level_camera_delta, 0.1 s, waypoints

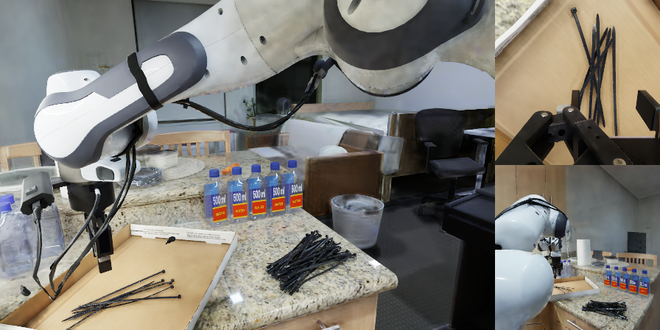R -288 315 530, -2 100 3, -57 -4 82, 59. Camera 422, -1 24 97, 100 2 0

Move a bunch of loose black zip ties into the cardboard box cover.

R533444478495501497501
